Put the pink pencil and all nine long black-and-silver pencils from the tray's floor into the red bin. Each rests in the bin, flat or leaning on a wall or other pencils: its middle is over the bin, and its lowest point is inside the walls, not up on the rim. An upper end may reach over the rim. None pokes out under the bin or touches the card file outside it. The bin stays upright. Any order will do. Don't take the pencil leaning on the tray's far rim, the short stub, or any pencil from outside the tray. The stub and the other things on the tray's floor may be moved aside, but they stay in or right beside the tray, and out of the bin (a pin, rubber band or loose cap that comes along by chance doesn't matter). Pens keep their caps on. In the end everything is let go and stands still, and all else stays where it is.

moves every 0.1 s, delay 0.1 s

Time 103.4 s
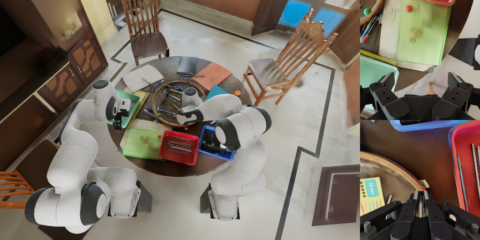C561 R509792410500600499459499409007e555656330 L413741378503600498501498400085e412656261

R512495448501492500493
R511495458501493499493
R512495457501493499493
R512495455501493499493
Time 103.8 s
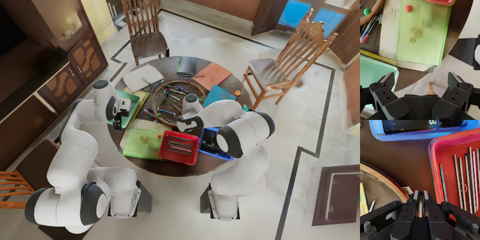C561 R509792398499600499463499407007e555653322 L413741378503600498501498400085e412656261

R511495449501492500493
R510495459502494500493
R510495457502493499493
R510494455502493499493
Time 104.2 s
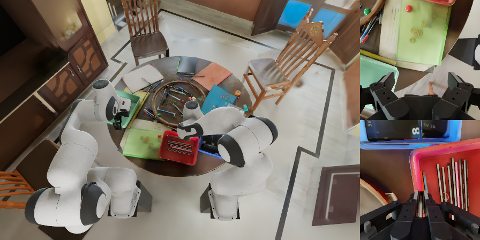C561 R510792387499600499467498405007e555651314 L413741378503600498501498400085e412656261

R509495449502492499493
R509495460502493500493
R510497459502493500493
R510498457502493500493
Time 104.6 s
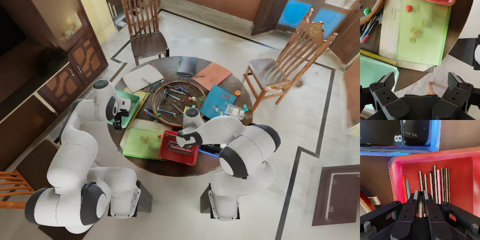C561 R511792375500600498472498404007e554649304 L413741378503600498501498400085e412656261

R510500453502492500493
R509512455502492499493
R509523460503493499493
R509523471502494500493
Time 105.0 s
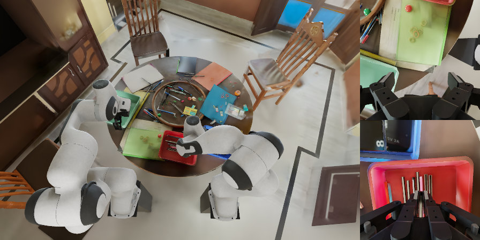C561 R511794363500600499477499403007e555648297 L413741378503600498501498400085e412656261

R508530481501497500493
R505535489
R502534494
R501531495
